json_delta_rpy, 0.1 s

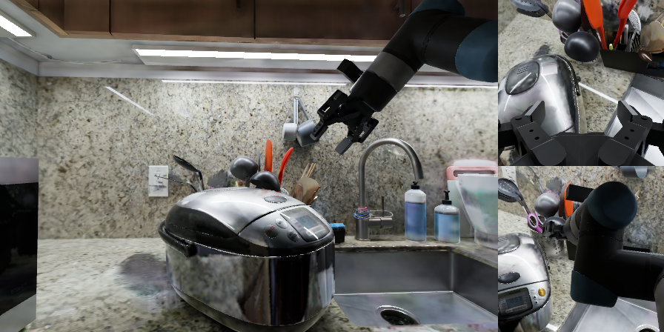R 641 -247 307, 67 -5 -74, -37 -89 -28, 85. Camera 516 296 253, 52 -86 1, -86 -52 0

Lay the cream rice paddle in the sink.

{"arm": {"position": {"x": 7.4, "y": -21.8, "z": -6.6}, "rotation": {"roll": -2.9, "pitch": -3.1, "yaw": 1.3}}}
